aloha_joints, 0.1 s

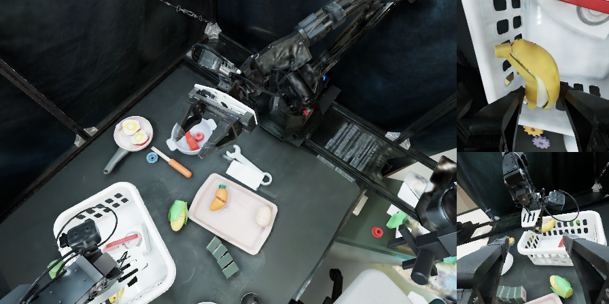R joints -26 -35 60 -48 -35 59, 55 -117 292, -1 100 -2, 96 0 -29, 59. L joints 3 2 22 5 79 -73, 29 187 110, 8 24 -97, -27 -93 -26, 35. Camera -120 -12 707, 24 -30 -92, -77 -63 0
[0.052, 0.037, 0.391, 0.093, 1.386, -1.276, 0.59, -0.450, -0.619, 1.052, -0.843, -0.608, 1.035, 0.99]

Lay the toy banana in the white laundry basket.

[0.056, 0.087, 0.446, 0.086, 1.282, -1.285, 0.40, -0.450, -0.619, 1.052, -0.843, -0.608, 1.035, 1.00]
